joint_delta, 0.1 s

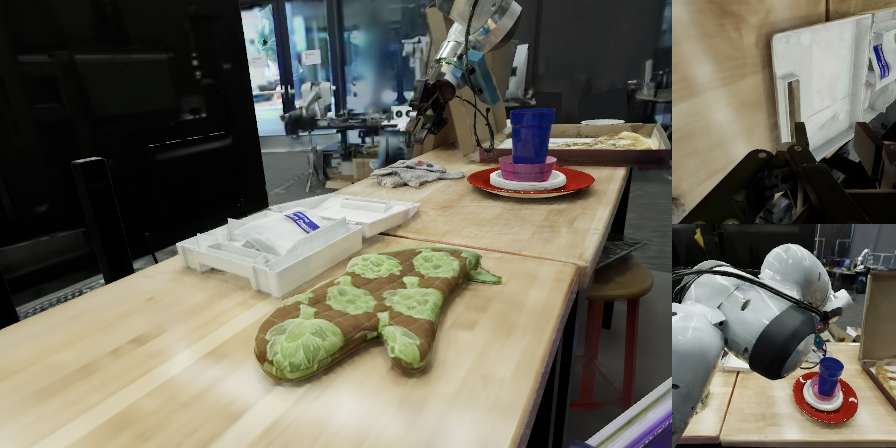R joints -42 35 31 -84 25 95 -34, 632 -32 148, -13 71 -69, -20 67 72, 39. Camera -69 587 270, 82 -48 -32, -52 -85 -8

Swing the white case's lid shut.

R528586505548512525498505
